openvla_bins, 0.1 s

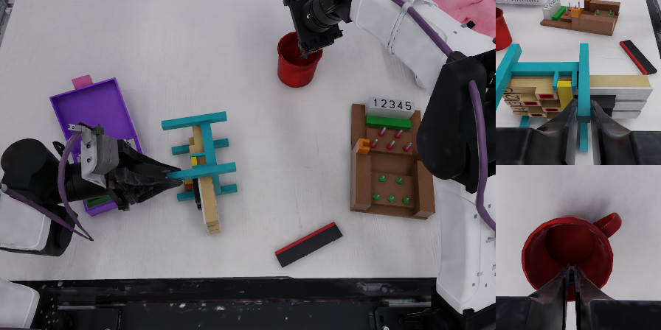R 110 -232 767, -20 -10 98, 93 -33 15, 4. L -121 18 630, 98 -17 10, 19 89 -41, 12. Camera 699, 1 -40 -92

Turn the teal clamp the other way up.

128 130 133 128 128 128 0 132 124 120 125 116 133 0
